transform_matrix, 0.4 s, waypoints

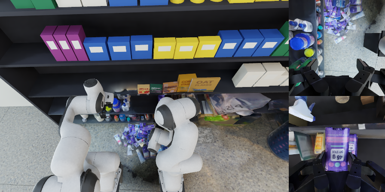R 399 -202 80, 91 -34 -26, 33 94 -5, 49. L 334 231 319, 2 -2 -100, -100 -3 -2, 85. Camera -165 -40 1250, 56 0 -83, -1 -100 0
right matrix: -0.262 0.335 0.905 0.399 0.039 0.941 -0.337 -0.202 -0.964 -0.053 -0.260 0.080; gripper: 0.049
left matrix: 0.029 -0.999 0.022 0.334 -0.999 -0.029 -0.017 0.231 0.018 -0.022 -1.000 0.319; gripper: 0.085

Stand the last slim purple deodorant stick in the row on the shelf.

right matrix: -0.040 0.179 0.983 0.444 -0.016 0.984 -0.180 -0.188 -0.999 -0.023 -0.036 0.092; gripper: 0.009
